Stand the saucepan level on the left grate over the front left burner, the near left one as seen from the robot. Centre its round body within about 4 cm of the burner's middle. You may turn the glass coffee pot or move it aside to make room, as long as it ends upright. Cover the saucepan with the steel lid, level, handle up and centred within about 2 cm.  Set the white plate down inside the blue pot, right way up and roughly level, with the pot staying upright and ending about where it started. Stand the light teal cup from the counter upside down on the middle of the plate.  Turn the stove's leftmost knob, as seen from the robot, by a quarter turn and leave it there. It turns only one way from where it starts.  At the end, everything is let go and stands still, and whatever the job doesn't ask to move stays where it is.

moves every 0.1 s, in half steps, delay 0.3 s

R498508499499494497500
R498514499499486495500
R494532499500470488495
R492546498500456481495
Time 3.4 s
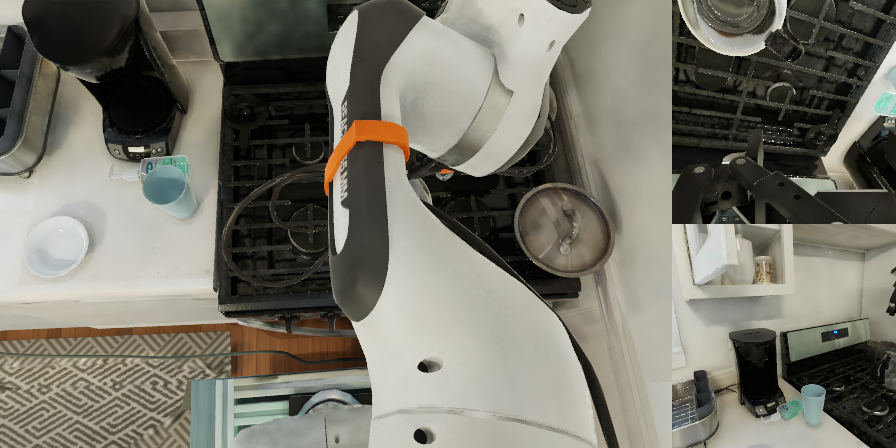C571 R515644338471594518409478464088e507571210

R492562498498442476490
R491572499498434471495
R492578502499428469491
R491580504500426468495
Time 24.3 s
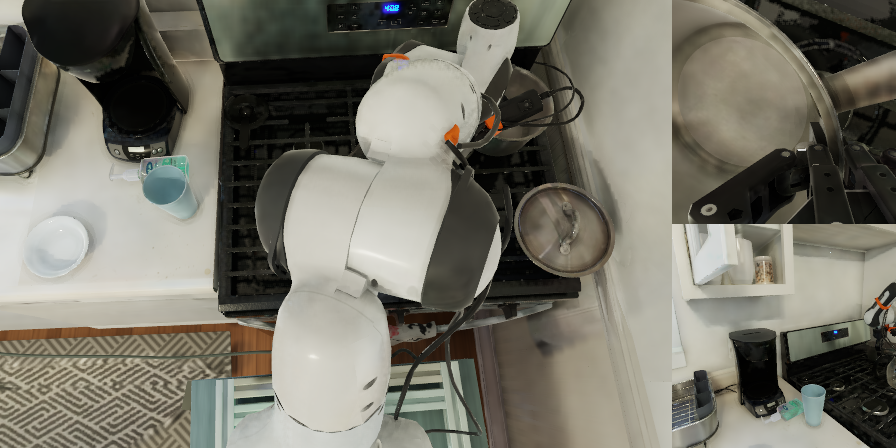C571 R572710379518598504409519463008e508591283

R476274479509494496493
R433326449509488496493
R395374426509482496493
R366424404508476498493
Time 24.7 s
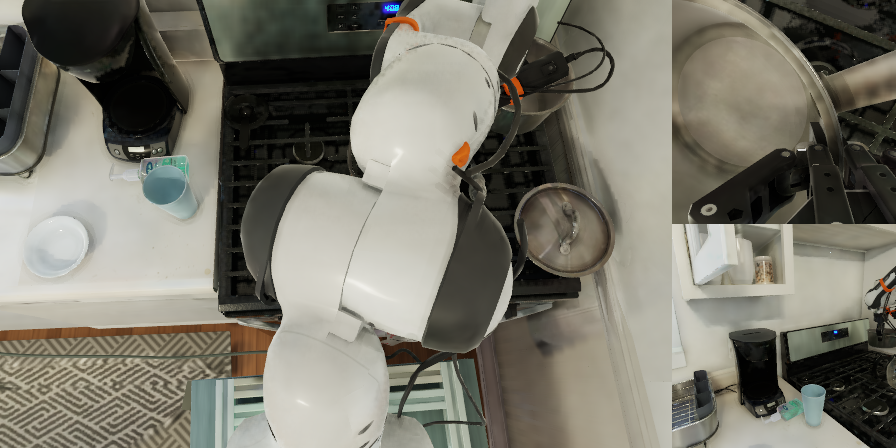C571 R571680378518598504410518461008e506583272

R347456389507474500493
R342470383509472501493
R342470386512472500493
R346466390516470500493
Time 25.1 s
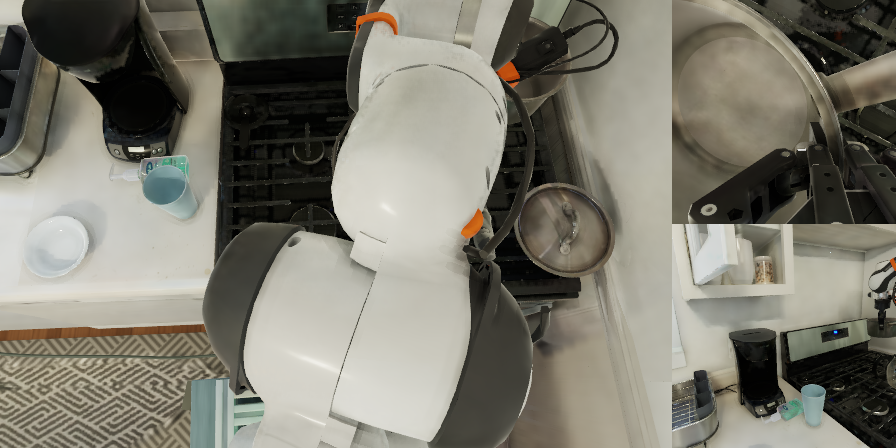C571 R554668368519598505414518452008e504574255

R349462394519470500493
R351460398521470501493
R350460400521472501493
R352460401521472501493
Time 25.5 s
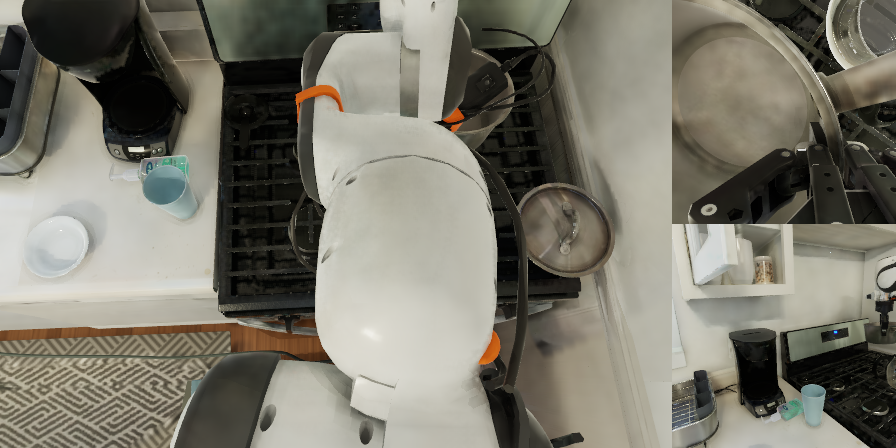C571 R533670352517599504421516441008e503569237

R354462402519472500493
R355462403517472499493
R356462401517472499493
R362478407516474500493
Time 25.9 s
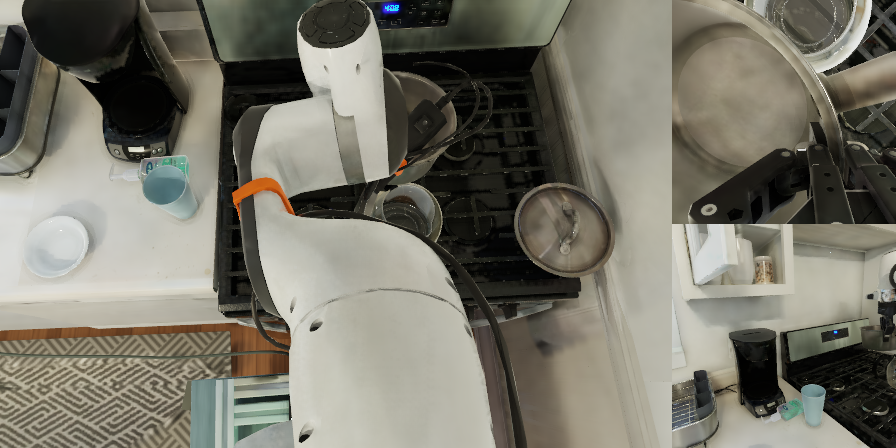C571 R509670336514599508431515430007e505570217

R365496411515476502493
R394540432514482504493
R423578454513488505493
R455608485515494506493
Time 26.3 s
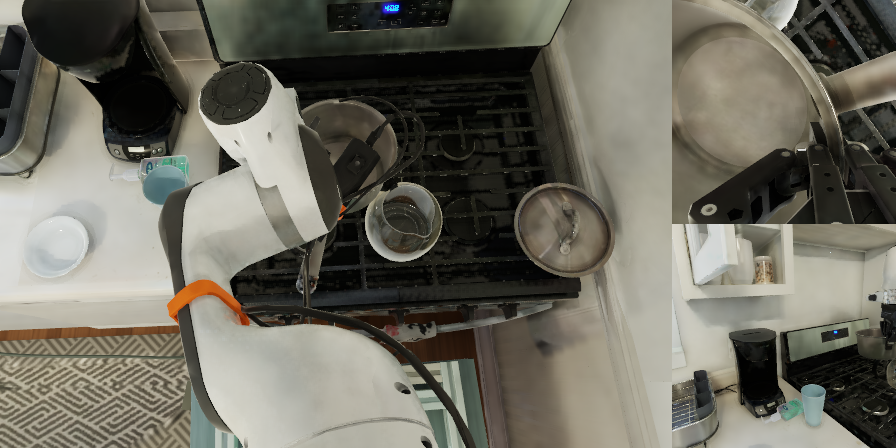C571 R484672319514598512444518419007e509573202

R478626506512498507493
R488628521511500504493
R495628532512502503493
R497600540512502500493
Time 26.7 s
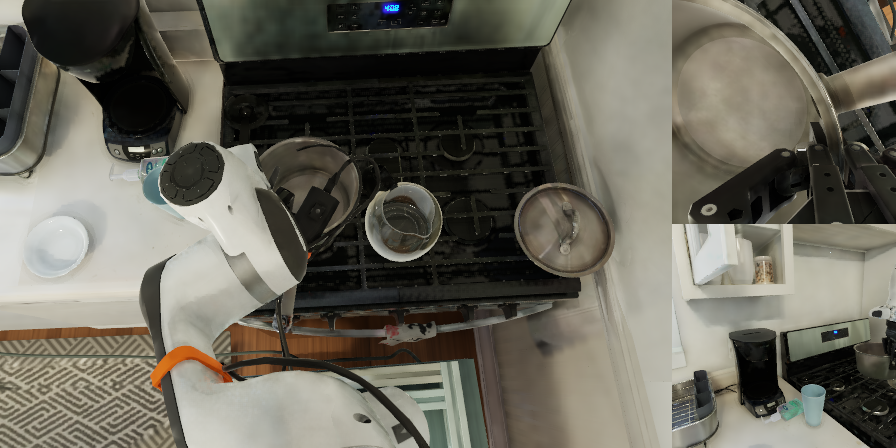C571 R475689309512598513449517416007e509574202

R496578542511502502493
R493550543511502502493
R492532544512502503493
R493510543512502503493
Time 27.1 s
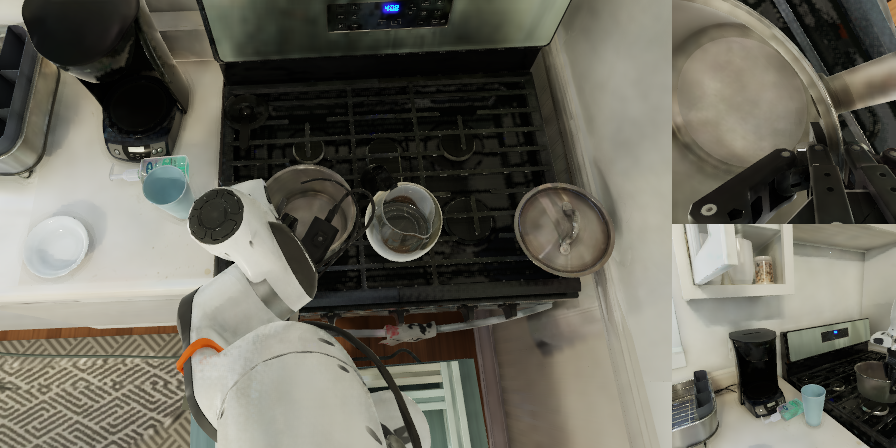C571 R475707308512598513449518416007e503570213

R494502534510502503493
R494496529508502502494e491498523
R494496529508502502494
R495496527507502504494
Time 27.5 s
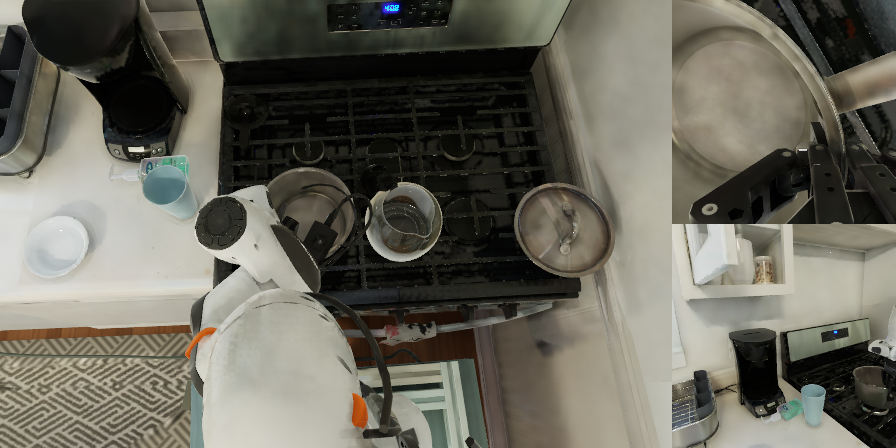C571 R475713309513598515449519416006e499569222

R495496527507502504494
R495496527507502504494
R495496527507502504494
R495496527507502504494
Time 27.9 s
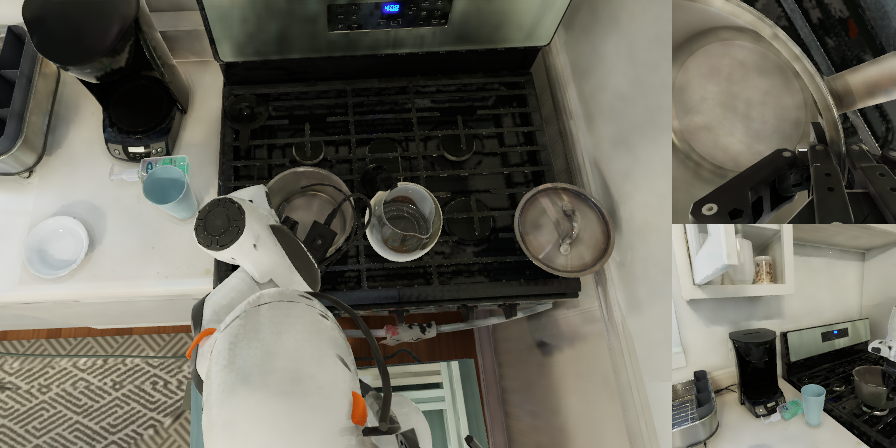C571 R475713309513598515450520416006e499569222

R497496524507502504494
R498494520
R501494514e493500512
R501494510e495500509
R500494507e496500507
